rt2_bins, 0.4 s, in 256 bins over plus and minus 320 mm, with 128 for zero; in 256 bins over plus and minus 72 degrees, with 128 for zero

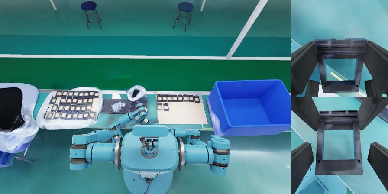R 350 35 46, 41 41 -82, 70 -71 0, 64. L 382 70 41, 0 -1 -100, 71 -71 1, 51. Camera -166 12 1403, 51 2 -86, 2 -100 -1

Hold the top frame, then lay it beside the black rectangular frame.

0 128 128 128 128 128 129 112 128 128 128 128 128 128 113
